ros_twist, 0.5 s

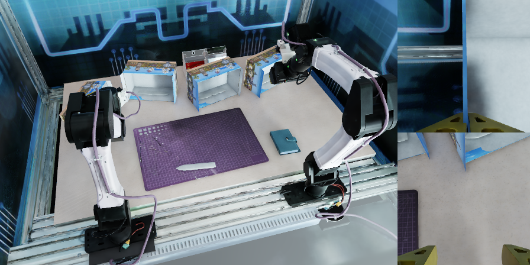R 338 -305 200, 57 -1 -82, -1 -100 0, 43. L 458 347 153, 90 42 -15, -11 -10 -99, 2. Camera -438 176 856, 67 -16 -73, -24 -97 -1

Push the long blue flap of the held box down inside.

right_twist: {linear: {x: 0.000, y: 0.000, z: 0.000}, angular: {x: 0.00, y: 0.00, z: 0.00}}
right_gripper: {position: 0.044}
left_twist: {linear: {x: 0.006, y: 0.007, z: -0.031}, angular: {x: 0.05, y: -0.03, z: -0.05}}
left_gripper: {position: 0.000}
